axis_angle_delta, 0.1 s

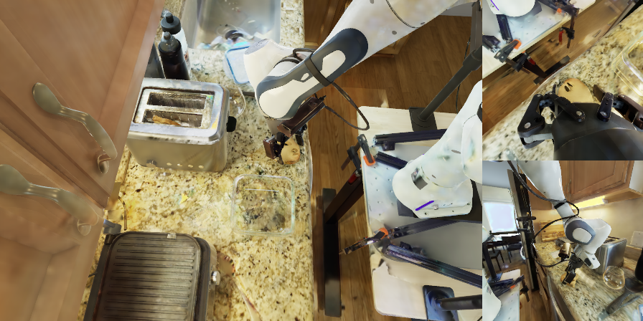R 381 -52 19, -36 31 -88, 64 77 1, 87. Camera 494 400 828, 4 -46 -89, -100 -9 0

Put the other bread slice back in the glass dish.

position: 0.5 -0.4 -0.6; rotation: 0.19 0.81 0.55 1.8; gripper: 8.8
